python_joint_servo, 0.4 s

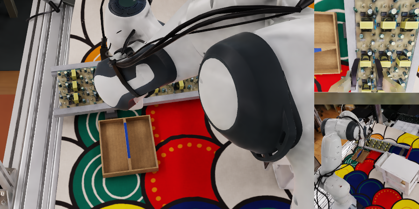R joints 6 32 17 -117 -22 152 -15, 571 244 63, 11 2 -99, 98 15 11, 26. Camera -7 207 892, 54 -3 -84, -2 -100 2
arm.servo_j([0.097, 0.555, 0.298, -2.034, -0.386, 2.655, -0.267])
arm.gripper.move(0.026)

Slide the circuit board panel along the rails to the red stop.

arm.servo_j([0.090, 0.535, 0.306, -2.044, -0.377, 2.644, -0.273])
arm.gripper.move(0.022)
